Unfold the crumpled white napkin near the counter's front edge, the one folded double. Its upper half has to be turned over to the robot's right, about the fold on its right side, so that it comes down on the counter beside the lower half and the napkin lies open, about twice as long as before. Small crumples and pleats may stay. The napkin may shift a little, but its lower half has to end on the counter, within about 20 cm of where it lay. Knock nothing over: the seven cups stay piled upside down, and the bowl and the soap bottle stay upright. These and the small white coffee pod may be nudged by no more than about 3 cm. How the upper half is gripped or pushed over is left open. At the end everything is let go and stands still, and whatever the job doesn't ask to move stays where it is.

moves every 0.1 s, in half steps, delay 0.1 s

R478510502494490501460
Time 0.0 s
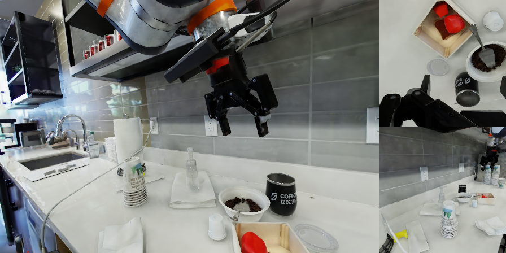C505 R531514329525597506449508586085e413417273

R453518503490482503460
R417530505481466506460
R389536506475456507467
R371536506471450507477
R363536504471446507487
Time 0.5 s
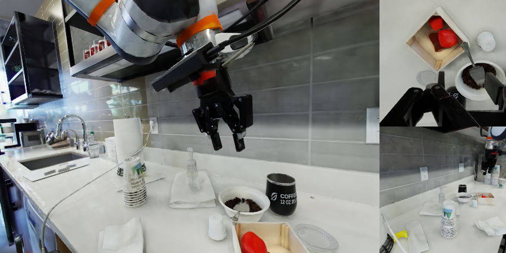C505 R521520331520598500436513576047e411418272

R361536499471446505500
R364536496471446505500
R366536496471444505500
R368536496471444505500
R370536496471444505500
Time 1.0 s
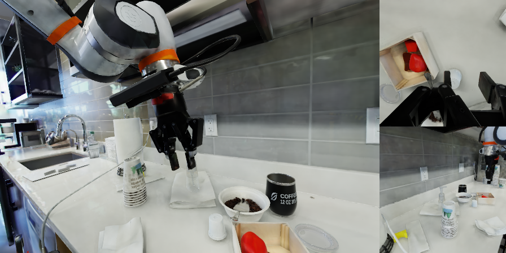C505 R496530334516598487415520548038e404420266

R372536496471444505500
R378542495471446505500
R382548496471446507500
R382564498471448507500
R379576501473450509500
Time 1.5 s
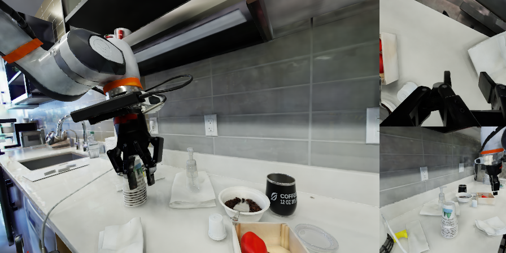C505 R472539334519595474403522512038e403422262

R379596503473452511500
R383612508473454511500
R398610511477460512500
R410602513481468512500
R432578513485480508500
